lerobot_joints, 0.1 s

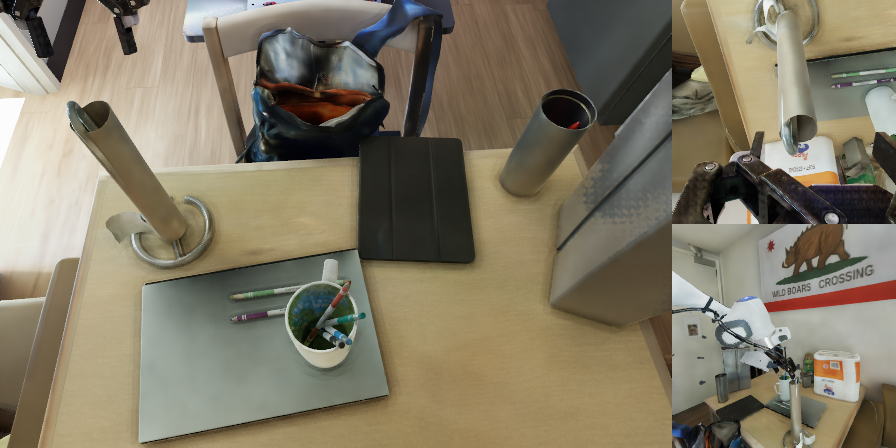R joints -34 7 9 -119 20 152 -39, 621 -262 336, 48 0 -88, 5 100 2, 88. Camera 1013 -17 667, -45 2 -89, 6 100 -1
{"j1.pos": -33.5, "j2.pos": 7.1, "j3.pos": 9.1, "j4.pos": -119.4, "j5.pos": 19.9, "j6.pos": 151.9, "j7.pos": -38.9, "grip.pos": 99}

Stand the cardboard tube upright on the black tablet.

{"j1.pos": -33.4, "j2.pos": 8.0, "j3.pos": 8.1, "j4.pos": -118.4, "j5.pos": 16.9, "j6.pos": 151.2, "j7.pos": -36.5, "grip.pos": 100}
